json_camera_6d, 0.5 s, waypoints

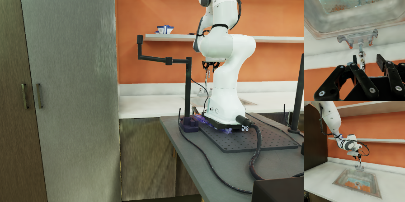R 470 -241 1669, 9 73 67, -100 4 9, 48. Camera 350, 0 -98 -22
{"arm": {"position": [0.470, -0.241, 1.669], "rotation": [-0.040, 0.679, -0.733, -0.995, 0.036, 0.088], "gripper": 0.048}}

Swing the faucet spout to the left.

{"arm": {"position": [0.472, -0.226, 1.720], "rotation": [-0.062, 0.683, -0.728, -0.995, 0.018, 0.101], "gripper": 0.029}}
